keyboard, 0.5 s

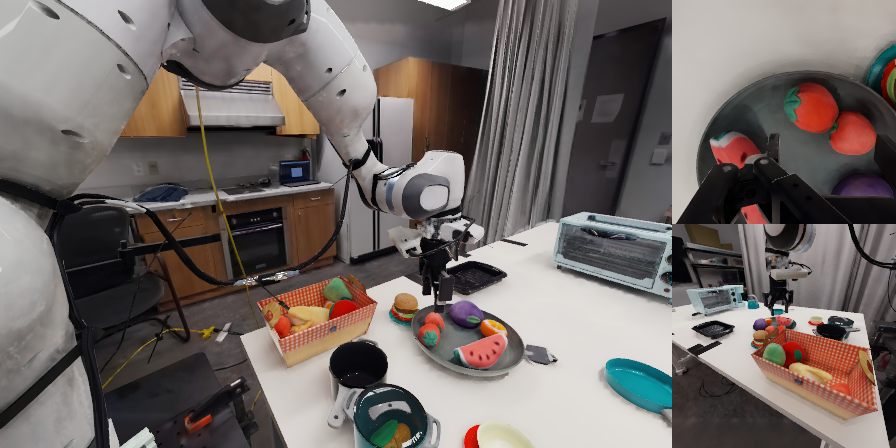R 218 365 576, 0 100 0, -4 0 100, 68. Camera 486, -1 28 96, 100 3 0

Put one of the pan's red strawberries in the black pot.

> d6 f46 s2 i10 q21 j2 x1
